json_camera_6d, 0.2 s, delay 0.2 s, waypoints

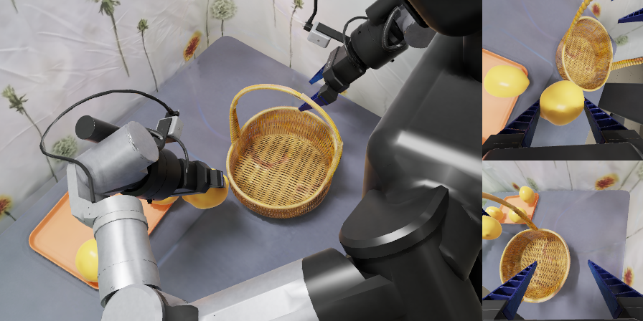R 142 -144 1069, -66 39 65, 31 -65 70, 103. L -69 50 957, 41 12 90, 91 -12 -40, 78. Camera 968, 0 -54 -84
{"right": {"position": [0.142, -0.144, 1.069], "rotation": [-0.687, -0.659, -0.306, 0.307, -0.645, 0.699], "gripper": 0.103}, "left": {"position": [-0.069, 0.050, 0.957], "rotation": [-0.062, -0.985, 0.161, 0.908, -0.122, -0.401], "gripper": 0.078}}

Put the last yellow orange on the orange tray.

{"right": {"position": [0.121, -0.165, 1.030], "rotation": [-0.740, -0.639, -0.210, 0.295, -0.590, 0.752], "gripper": 0.060}, "left": {"position": [-0.107, 0.056, 0.954], "rotation": [-0.156, -0.973, 0.169, 0.921, -0.205, -0.331], "gripper": 0.058}}
